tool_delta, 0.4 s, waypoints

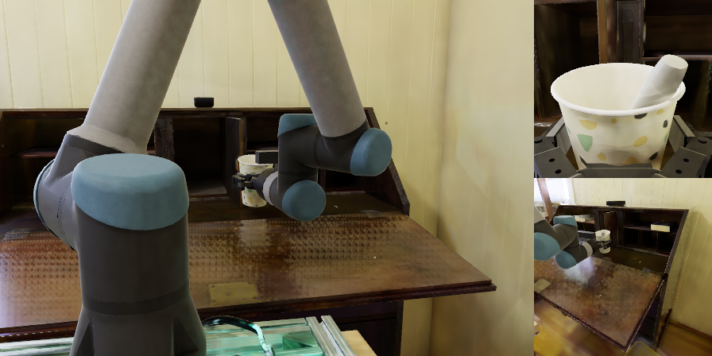R -26 186 1042, -34 1 94, 94 1 34, 78. Camera 280, 0 18 98, 100 0 0

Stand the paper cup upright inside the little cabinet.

R593385495490500500499
